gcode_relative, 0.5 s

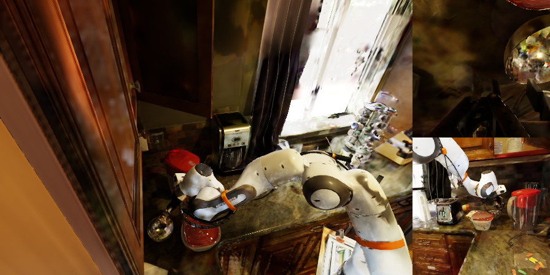R 781 200 106, 48 22 -85, -20 97 14, 35. Camera 303 596 922, 45 -70 -56, -84 -54 0

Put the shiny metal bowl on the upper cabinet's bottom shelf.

G91 G1 X5.0 Y1.2 Z-35.3 A0.0 B0.0 C0.0 S35.3
